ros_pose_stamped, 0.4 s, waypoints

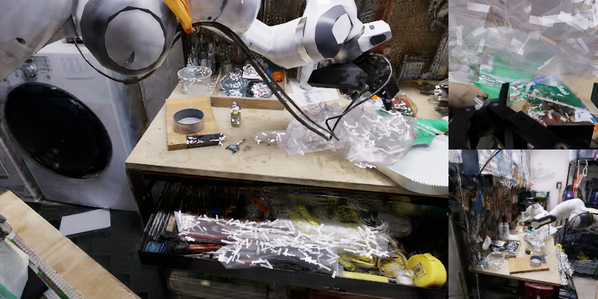R 793 -429 78, 30 -46 -84, 40 86 -33, 88. Camera 23 -521 451, 64 48 -60, 59 -81 -2
pose: {position: {x: 0.7933, y: -0.4290, z: 0.0777}, orientation: {x: 0.169, y: 0.944, z: -0.207, w: 0.196}}
gripper: {position: 0.0876}

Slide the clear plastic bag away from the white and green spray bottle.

pose: {position: {x: 0.7832, y: -0.4202, z: 0.0744}, orientation: {x: 0.159, y: 0.940, z: -0.217, w: 0.208}}
